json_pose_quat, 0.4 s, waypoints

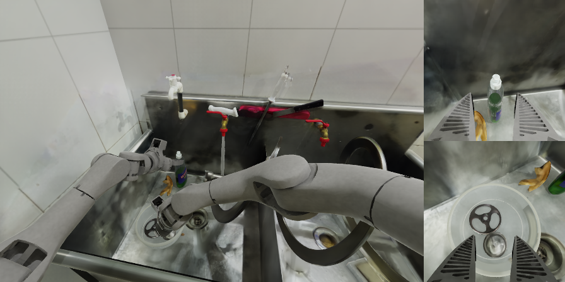R 452 237 82, 34 30 -89, 72 -69 4, 78. L 700 224 257, 76 -19 -62, -28 -96 -5, 89. Base. Camera 52 28 838, 81 0 -58, 0 -100 -1
{"right": {"position": [0.452, 0.237, 0.082], "rotation": [0.073, -0.894, -0.384, -0.220], "gripper": 0.078}, "left": {"position": [0.700, 0.224, 0.257], "rotation": [0.041, 0.889, -0.139, 0.434], "gripper": 0.089}, "base": [0.000, 0.000, 0.000]}

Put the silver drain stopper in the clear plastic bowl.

{"right": {"position": [0.455, 0.237, 0.123], "rotation": [0.074, -0.894, -0.383, -0.220], "gripper": 0.080}, "left": {"rotation": [0.040, 0.889, -0.138, 0.434], "gripper": 0.090}}
